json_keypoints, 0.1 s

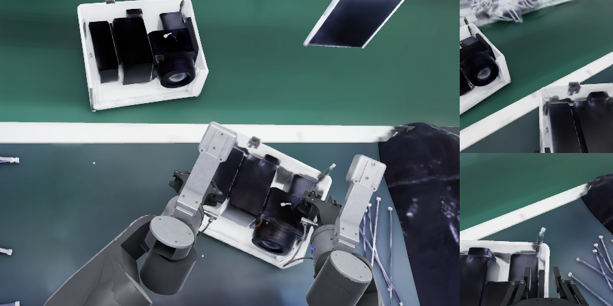R 345 -176 134, 65 -33 -68, -45 -89 0, 30. L 401 39 110, 64 -35 -69, -47 -88 1, 6. Camera 130 199 877, 37 -25 -90, -10 -97 23
{"right": {"points": [267.0, -136.9, 216.6, 356.3, -154.0, 134.5, 334.1, -198.3, 134.5]}, "left": {"points": [324.5, 80.7, 191.8, 395.3, 27.5, 109.7, 407.5, 50.8, 109.4]}}

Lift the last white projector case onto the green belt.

{"right": {"points": [260.7, -134.5, 201.9, 349.4, -151.0, 118.9, 326.9, -196.0, 119.1]}, "left": {"points": [324.5, 80.7, 191.8, 396.7, 30.3, 109.6, 406.1, 48.0, 109.4]}}
